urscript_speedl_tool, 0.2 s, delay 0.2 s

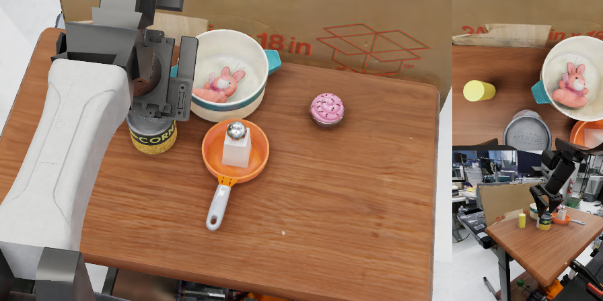R -101 727 434, 7 87 49, 99 0 -14, 74. Camera 798, 0 89 46, 100 0 0

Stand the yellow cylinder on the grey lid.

speedl(in_tool([-0.020, 0.001, -0.036, 0.01, -0.08, 0.01]), a=5)
rq_move(0)
